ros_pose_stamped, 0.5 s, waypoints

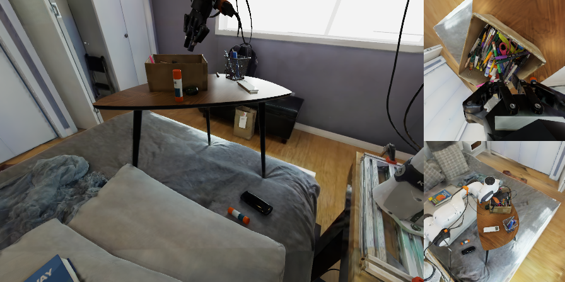R 794 11 158, 35 16 -92, -91 30 -29, 23. Camera 292 564 241, 46 -67 -58, -81 -58 3
pose: {position: {x: 0.7942, y: 0.0106, z: 0.1579}, orientation: {x: -0.591, y: 0.782, z: -0.042, w: 0.193}}
gripper: {position: 0.0233}

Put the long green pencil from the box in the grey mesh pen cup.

pose: {position: {x: 0.8318, y: 0.0349, z: 0.1425}, orientation: {x: -0.680, y: 0.716, z: -0.070, w: 0.140}}
gripper: {position: 0.0237}
